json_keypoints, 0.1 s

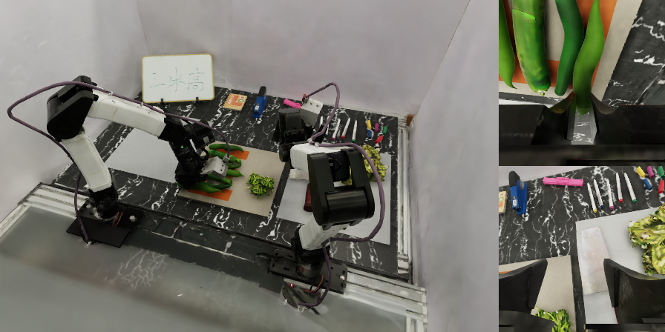R 360 -195 142, 93 -5 -37, -11 -98 -14, 88. L 165 110 28, 5 -20 -98, -99 -17 -1, 16. Camera -427 -285 829, 66 21 -72, 30 -95 -1
{"right": {"points": [248.4, -188.8, 186.9, 365.4, -141.7, 149.5, 353.7, -247.8, 134.6]}, "left": {"points": [159.2, 133.6, 145.9, 147.2, 106.9, 28.1, 182.3, 112.8, 28.6]}}

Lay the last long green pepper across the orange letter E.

{"right": {"points": [248.4, -188.8, 186.9, 365.4, -141.8, 149.6, 353.7, -247.9, 134.7]}, "left": {"points": [159.7, 131.2, 143.8, 154.1, 104.1, 26.6, 173.9, 107.1, 26.7]}}
